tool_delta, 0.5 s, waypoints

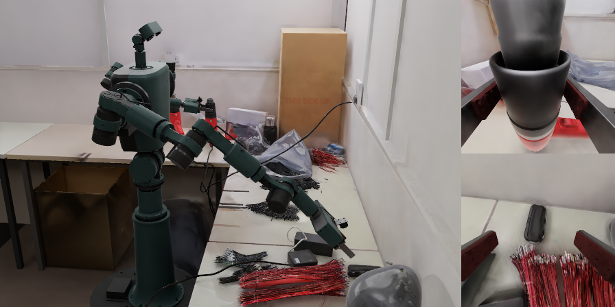R 351 745 1227, 68 73 3, 3 1 -100, 86. L -111 640 2467, 98 18 5, 5 0 -100, 58. Camera 847, 0 34 94, 100 0 0

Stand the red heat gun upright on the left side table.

R500500500500500500501 L495495499501501500460
